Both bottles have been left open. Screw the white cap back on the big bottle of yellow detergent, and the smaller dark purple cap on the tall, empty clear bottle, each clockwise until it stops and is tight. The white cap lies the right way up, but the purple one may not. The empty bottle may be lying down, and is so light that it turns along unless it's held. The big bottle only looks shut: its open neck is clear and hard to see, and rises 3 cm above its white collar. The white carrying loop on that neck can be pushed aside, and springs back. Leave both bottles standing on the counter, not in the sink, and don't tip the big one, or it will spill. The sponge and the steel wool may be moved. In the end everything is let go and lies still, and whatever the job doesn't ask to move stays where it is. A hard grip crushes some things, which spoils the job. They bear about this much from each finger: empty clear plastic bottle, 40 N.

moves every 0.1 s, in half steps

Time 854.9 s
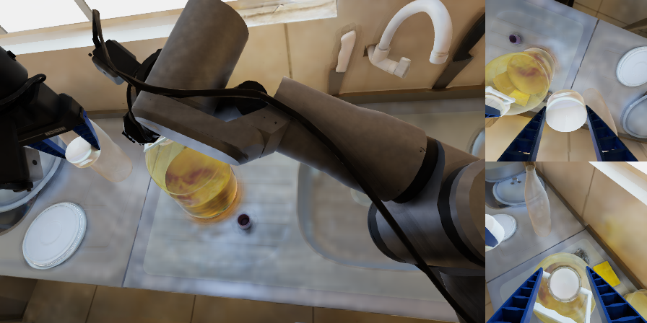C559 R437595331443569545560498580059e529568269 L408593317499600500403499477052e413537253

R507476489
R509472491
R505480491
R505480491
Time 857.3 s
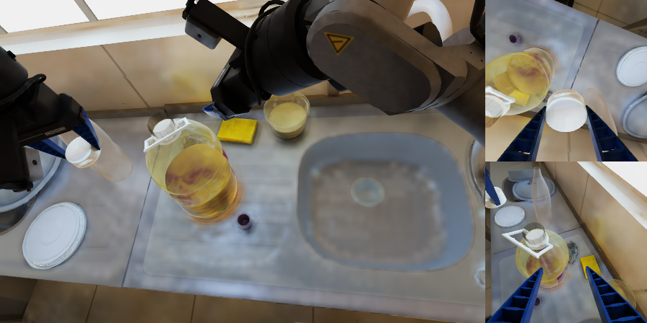C559 R468589333431563535544498590059e561574273 L408593317499600500403499477052e413537253

R508504499
hold
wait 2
R500536502501498496500e505516503
R497626496500490488500e513552506
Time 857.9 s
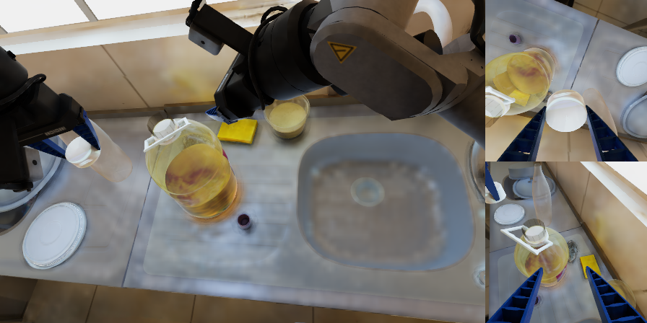C559 R468594333431563535542496591059e562578273 L408593317499600500403499477052e413537253

R496734470497478476500e521594507
R495804422490468473500e526622500
R495694432490478483500e516578498
R495678406488476487500e515576490
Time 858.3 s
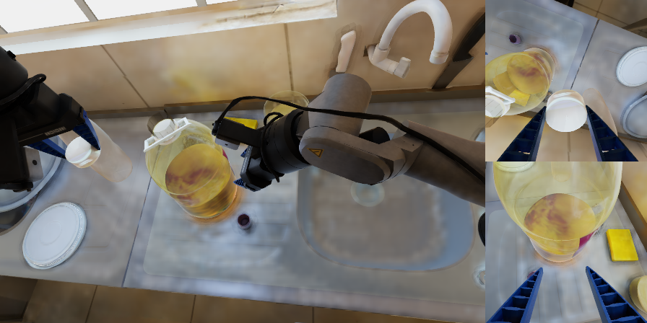C559 R467639321436574521525495597059e566595273 L408593317499600500403499477052e413537253

R490680378491470493500e520584483
R497666377485474492500e518576481
R498566442494490499500e507532491
R498512486
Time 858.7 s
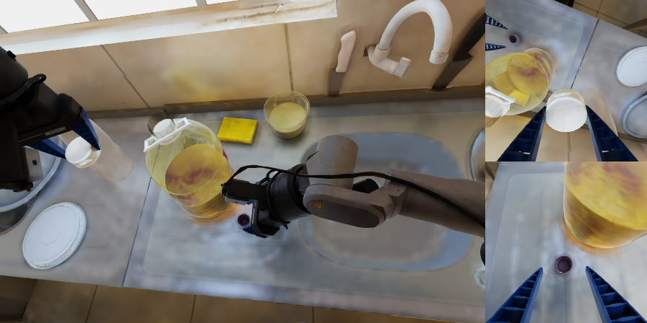C559 R466662304436576508512499599059e569606271 L408593317499600500403499477052e413537253

R500502498
hold
hold
R490524501e488506502
R474562502e470518504
